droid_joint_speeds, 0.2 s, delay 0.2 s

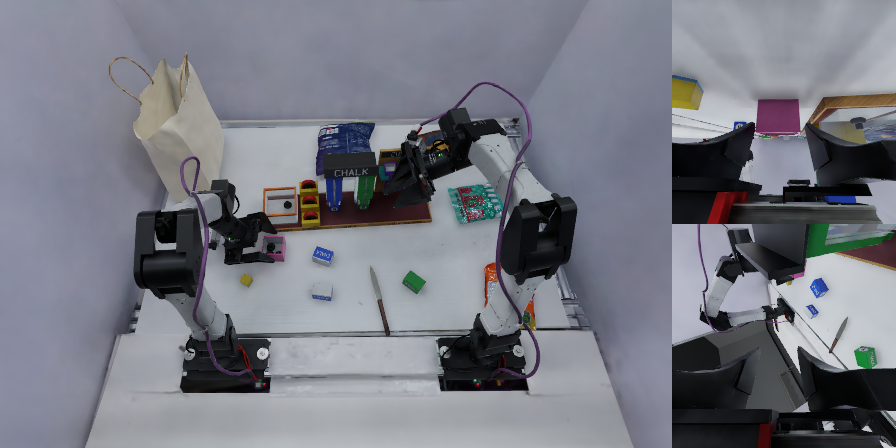R joints 10 106 95 -69 -62 13, 303 -90 249, -9 88 -46, 1 -46 -89, 59. L joints 2 100 54 -44 22 -86, 281 222 38, 0 -37 -93, 100 -2 1, 79. Camera -171 40 954, 49 0 -87, -1 -100 0

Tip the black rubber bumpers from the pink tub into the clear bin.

[0.00, 0.00, 0.00, 0.00, 0.00, 0.00, 0.27, -0.02, 0.06, -0.04, 0.05, -0.02, -0.02, 0.02]
